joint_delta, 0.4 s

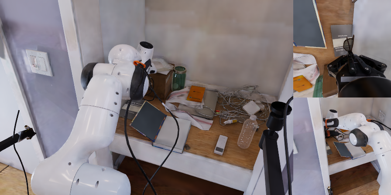R joints 12 51 5 -70 14 133 5, 770 261 134, 14 30 -94, -5 95 30, 5. Camera -269 -311 889, 75 35 -56, 43 -90 0

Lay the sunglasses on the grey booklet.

R500657503636499532491496
